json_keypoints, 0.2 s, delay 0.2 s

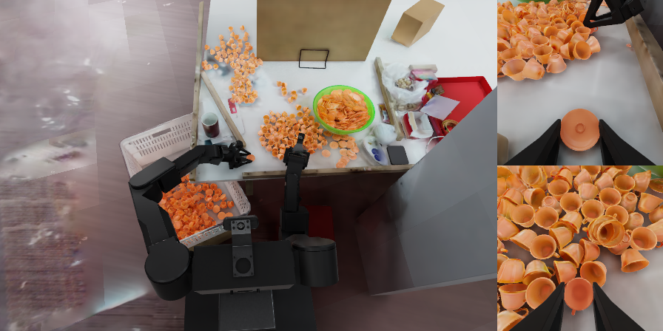R 508 -252 303, 68 -22 -70, -31 -95 0, 27. L 506 -38 286, 10 -89 -44, -99 -11 0, 36. Camera -123 -20 1371, 48 -1 -88, -5 -100 -2
{"right": {"points": [426.0, -226.1, 386.9, 514.7, -229.8, 302.8, 500.3, -274.5, 302.7]}, "left": {"points": [493.6, 69.5, 338.7, 477.8, -41.1, 286.5, 533.9, -34.7, 286.5]}}

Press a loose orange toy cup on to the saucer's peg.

{"right": {"points": [420.2, -228.2, 393.6, 507.4, -240.0, 311.4, 502.4, -259.4, 311.3]}, "left": {"points": [491.7, 68.0, 337.8, 493.1, -40.9, 286.5, 512.9, -38.8, 286.4]}}
